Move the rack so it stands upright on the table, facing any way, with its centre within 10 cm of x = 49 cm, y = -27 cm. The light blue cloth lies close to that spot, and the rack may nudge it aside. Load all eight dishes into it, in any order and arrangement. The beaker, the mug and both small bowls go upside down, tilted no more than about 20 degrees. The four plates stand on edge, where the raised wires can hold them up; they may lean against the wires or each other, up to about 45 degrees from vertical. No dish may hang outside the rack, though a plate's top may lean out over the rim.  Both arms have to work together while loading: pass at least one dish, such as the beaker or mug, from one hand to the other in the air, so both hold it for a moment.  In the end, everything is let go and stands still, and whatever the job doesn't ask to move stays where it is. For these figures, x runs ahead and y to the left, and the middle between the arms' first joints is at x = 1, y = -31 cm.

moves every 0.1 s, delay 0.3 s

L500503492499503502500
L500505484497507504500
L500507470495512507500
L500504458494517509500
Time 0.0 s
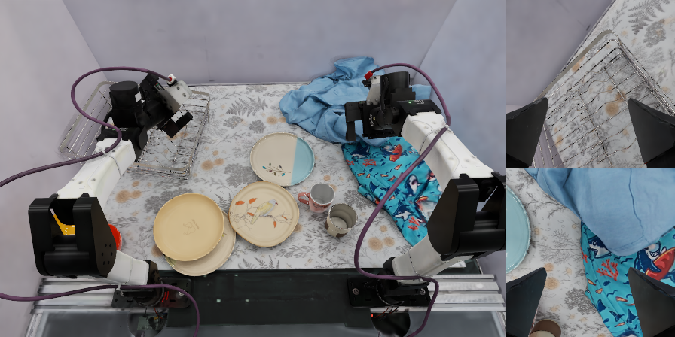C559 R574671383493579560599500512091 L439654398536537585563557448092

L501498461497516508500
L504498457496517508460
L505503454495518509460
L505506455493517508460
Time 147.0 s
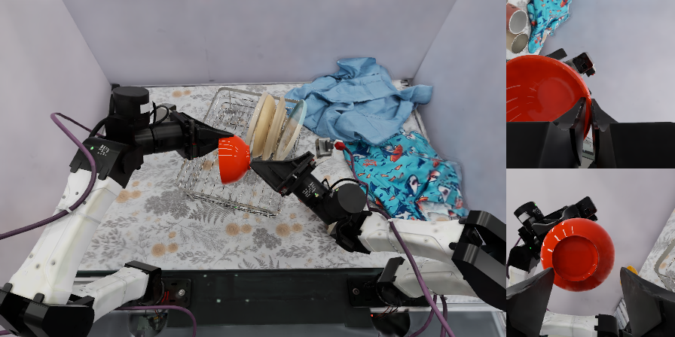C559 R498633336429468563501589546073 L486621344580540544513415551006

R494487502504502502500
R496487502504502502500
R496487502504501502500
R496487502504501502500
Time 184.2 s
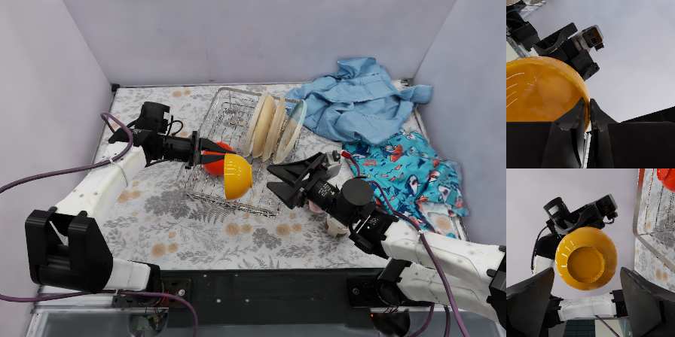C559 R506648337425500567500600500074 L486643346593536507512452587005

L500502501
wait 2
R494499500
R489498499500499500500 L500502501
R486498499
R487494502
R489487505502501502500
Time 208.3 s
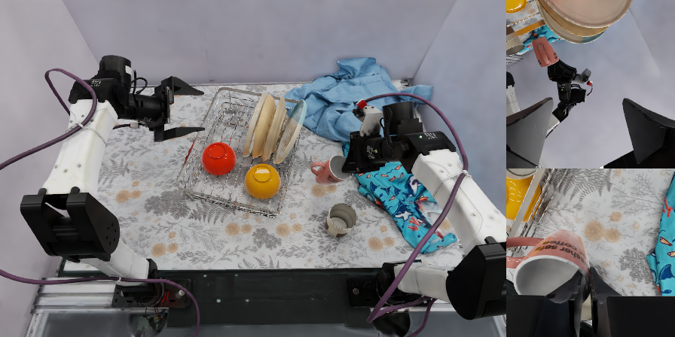C559 R556668354456576547589530534006 L466633371573559535498451587080

R461436522515492527495 L500498498
R463442520514493525495 L500497499
R458440522514491526495 L500498499
R454438521515490527495 L500497499
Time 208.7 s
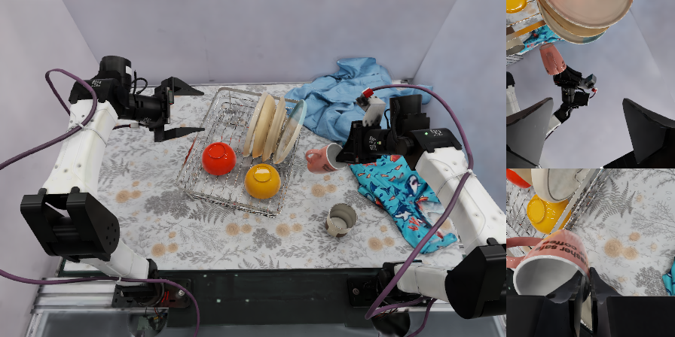C559 R549659359441563551581544539006 L466634371573559534498452587080

R456441518515489525495 L500497499
R452441517515487526495 L500498499
R451441515516486526495
R455446512514487524495
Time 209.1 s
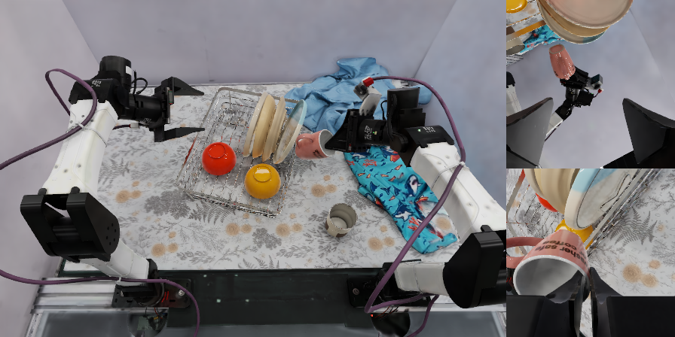C559 R542654365431551552572554543006 L466633371573559535498452587080

R452448510515486524495
R451450508515485525495
R456453505514486523495
R454454504515485523495
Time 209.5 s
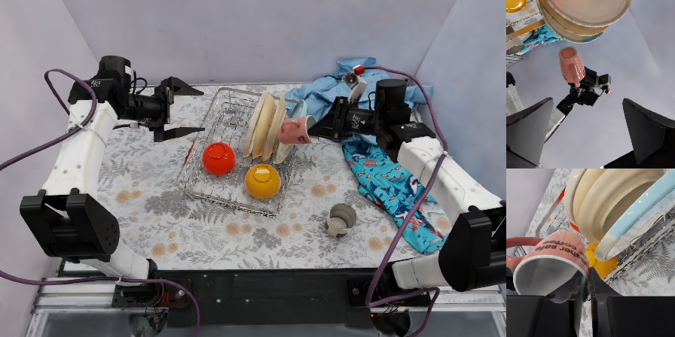C559 R531648371420534549558563552006 L466633370573559535498451587080

R454452503517485524495
R460452500517487521495
R459454498517487522495
R462453496517487521495
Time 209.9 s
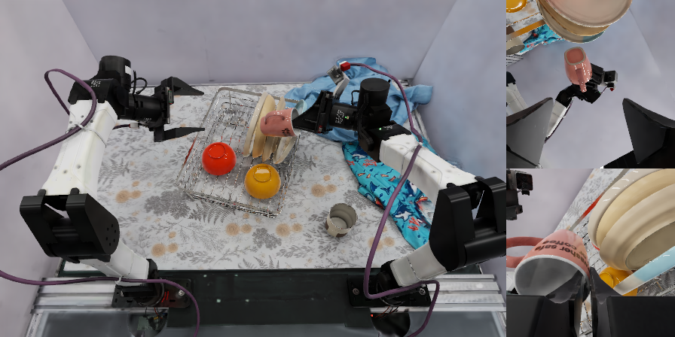C559 R519646376411517543542568560006 L466633370573559535498451587080

R464452496517488521495
R473454494515490517495
R478448494516492516495
R481442495518494516495
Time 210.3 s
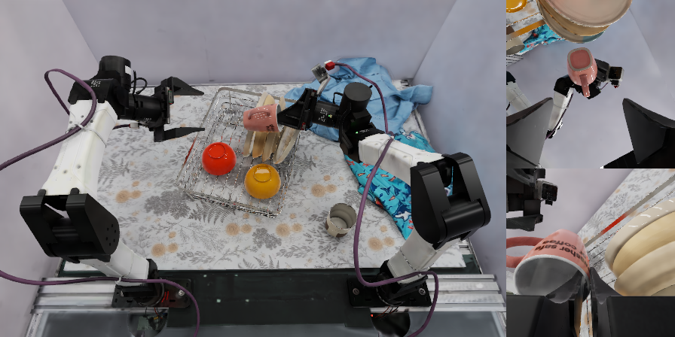C559 R506646378406499533523569568006 L466633370573559535498451587080

R481443496517494515495
R481450495515494514495
R484455495512495512495
R486456495512496511495
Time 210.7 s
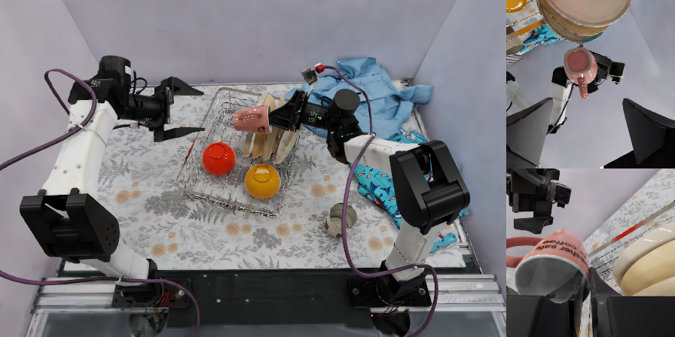C559 R501645379405490528514567573006 L466633370573559535498451587080

R487456495512496511495
R487456496512496511495
R489458496511497511495
R492460495509498509495
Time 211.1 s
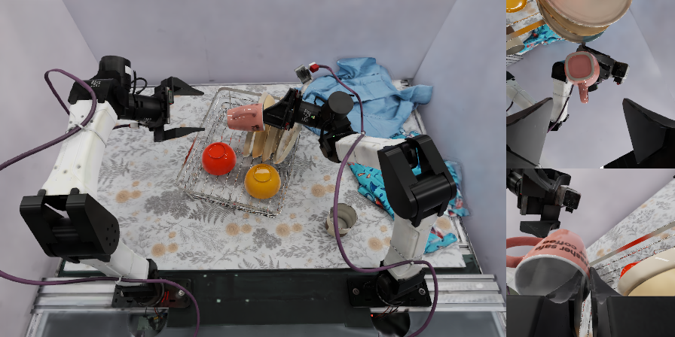C559 R497643379404483524507564576006 L466633370573559535498451587080

R495460494508498508495
R496459494508499508495
R496460495508499507495
R496461495507499507495
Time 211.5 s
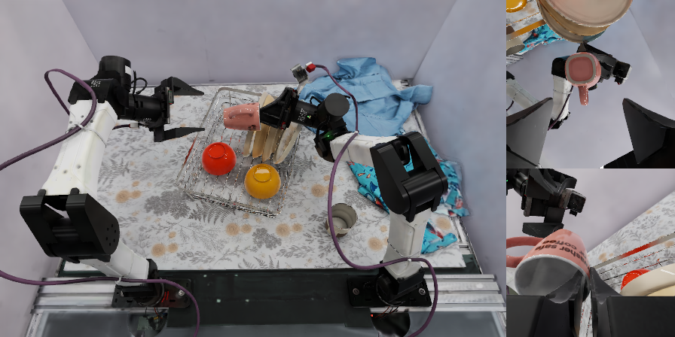C559 R495643379404479521504562578006 L466633370573559535498451587080

R497465496507499506495
R499474496505500505495
R501484498502501503495
R502490499
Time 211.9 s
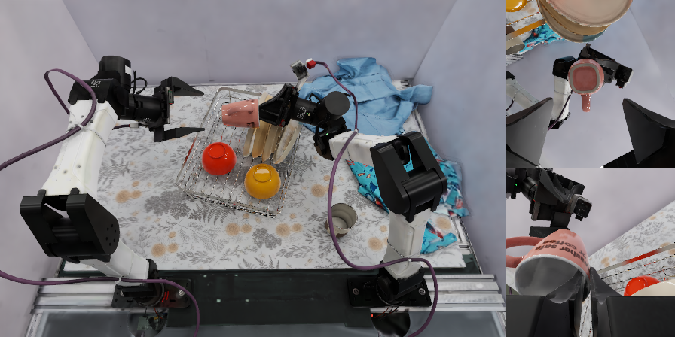C559 R494638379405476519501560580006 L466633370573559535498451587080

R502492500
R502493500
R501495500
hold
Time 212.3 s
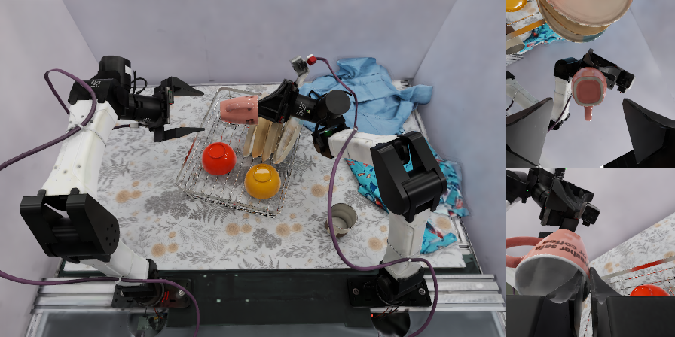C559 R493634378405473518498558582006 L466633370573559535498451587080

R500503502
R499505502
R499506502
R499505501
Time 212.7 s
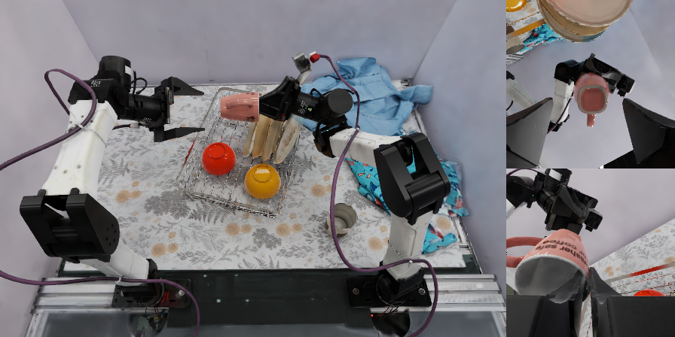C559 R494631378406471518499556583006 L466633370573559535498451587080

R499505501
R499505501
R500504501
R500503501
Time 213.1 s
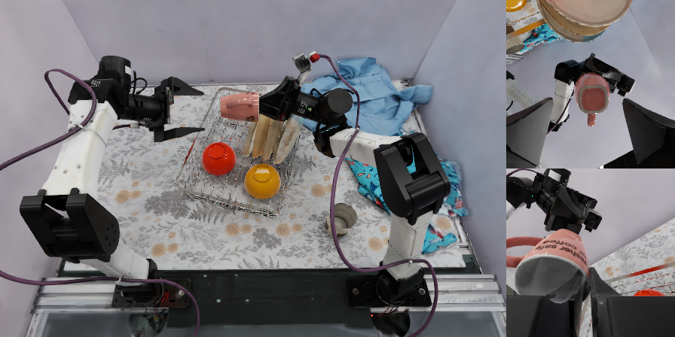C559 R494631378406471519499557582006 L466633370573559535498451587080

R500503501
R500503500
R500503500 L508498501
R500503500 L514497501500501500500
R500503500 L518497502
R500503500 L518496504
R500503500 L513497507501499502500
